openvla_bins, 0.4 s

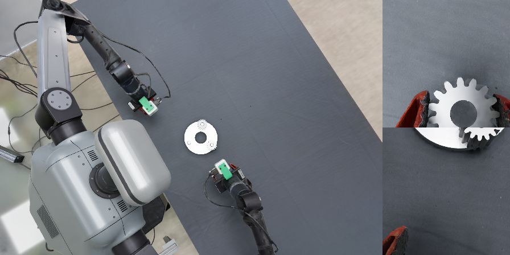R 123 171 1139, -27 -32 91, 84 -53 6, 70. L -166 -76 1185, 31 47 82, -76 65 -8, 42. Camera 1231, 0 -11 -99

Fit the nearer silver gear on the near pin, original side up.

128 128 128 128 128 128 211 129 128 128 128 128 128 0
